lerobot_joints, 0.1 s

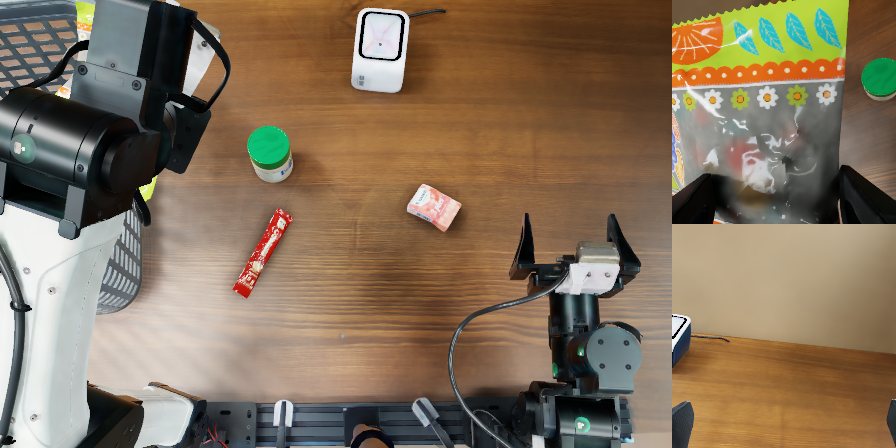R joints -4 0 0 0 0 -9, 244 -272 200, 100 -8 1, -8 -98 17, 101. L joints -19 89 122 -91 -25 13, 321 216 391, 60 22 -77, -29 -84 -47, 58. Camera 30 29 904, 30 0 -95, -2 -100 -1
{"right_j1.pos": -4.4, "right_j2.pos": 0.4, "right_j3.pos": 0.4, "right_j4.pos": 0.2, "right_j5.pos": -0.2, "right_j6.pos": -9.2, "right_grip.pos": 100, "left_j1.pos": -19.3, "left_j2.pos": 89.1, "left_j3.pos": 121.6, "left_j4.pos": -90.5, "left_j5.pos": -24.9, "left_j6.pos": 13.0, "left_grip.pos": 57}

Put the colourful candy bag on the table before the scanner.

{"right_j1.pos": -4.4, "right_j2.pos": 0.4, "right_j3.pos": 0.4, "right_j4.pos": 0.2, "right_j5.pos": -0.2, "right_j6.pos": -9.2, "right_grip.pos": 100, "left_j1.pos": -26.4, "left_j2.pos": 90.3, "left_j3.pos": 116.6, "left_j4.pos": -90.6, "left_j5.pos": -29.2, "left_j6.pos": 7.1, "left_grip.pos": 52}
